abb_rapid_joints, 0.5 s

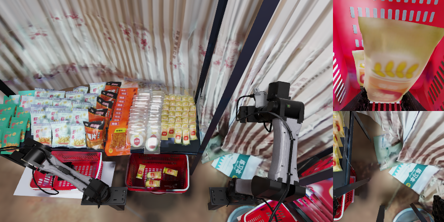R joints -12 77 99 -85 -6 -12, 273 -349 752, 46 1 -89, 1 -100 -1, 94. L joints 65 145 66 -17 9 -28, 158 585 248, 10 -16 -98, 99 5 9, 32. Camera -154 32 1415, 56 -2 -83, 0 -100 2
T_ROB_R: MoveAbsJ [-12.4,76.8,98.7,-84.8,-6.0,-11.6], vmax, fine, tool0;
T_ROB_R: g_MoveTo 94.0;
T_ROB_L: MoveAbsJ [65.0,145.0,66.4,-17.3,8.6,-27.6], vmax, fine, tool0;
T_ROB_L: g_MoveTo 32.3;

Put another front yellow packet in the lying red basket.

T_ROB_L: MoveAbsJ [64.3,157.1,72.7,-7.2,13.2,-28.2], vmax, fine, tool0;
T_ROB_L: g_MoveTo 28.6;
